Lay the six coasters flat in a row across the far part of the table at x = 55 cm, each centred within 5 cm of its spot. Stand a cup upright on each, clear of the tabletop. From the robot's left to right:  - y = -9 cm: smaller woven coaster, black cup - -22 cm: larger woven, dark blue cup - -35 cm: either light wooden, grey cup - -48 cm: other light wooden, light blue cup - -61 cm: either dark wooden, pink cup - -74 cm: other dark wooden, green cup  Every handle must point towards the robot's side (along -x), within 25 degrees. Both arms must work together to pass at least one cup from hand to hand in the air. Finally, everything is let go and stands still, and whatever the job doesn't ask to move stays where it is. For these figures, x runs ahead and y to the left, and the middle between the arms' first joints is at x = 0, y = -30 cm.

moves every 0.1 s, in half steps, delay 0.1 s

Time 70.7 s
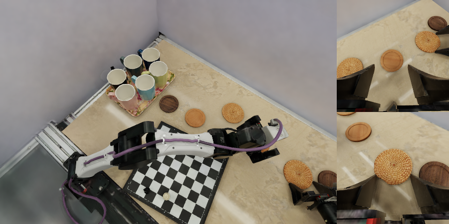C565 R622689264497536593600500504088 L583671299586543527530500405088

R516522552494514500500 L501494501
R515522554494516500500 L503492500
R516522558496518501500 L503492500
R516522561496518501500 L503492500
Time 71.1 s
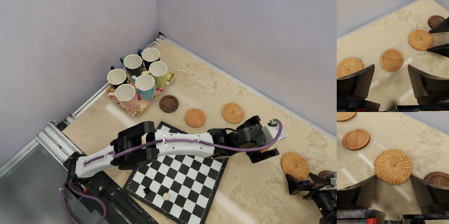C565 R622689273499536593600500501088 L583672299586543527530501405088

R516522555496518501500 L503492500
R516522546494518500500 L503492500
R517522528494516500500 L503492500
R520522511494514500500 L503492500
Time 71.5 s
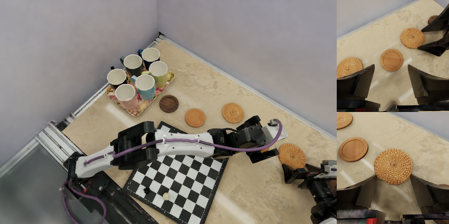C565 R621689281502536593600500498088 L583672299586543527530501405088

R521502490494512500500 L503492500
R519484474494510500500 L503492500
R518464459494510500500 L503492500
R516444449494510500500 L503492500
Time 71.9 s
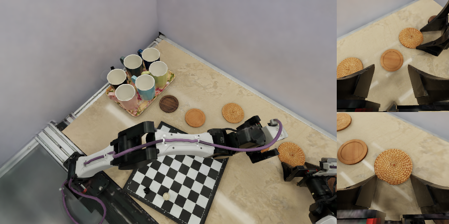C565 R620689281503537593600501497088 L583672299586543527530501405088

R516446455497508497500 L503492500
R521452470501506493500 L501492501
R517470486503504491500 L503492500
R511484489501502493500 L503492500
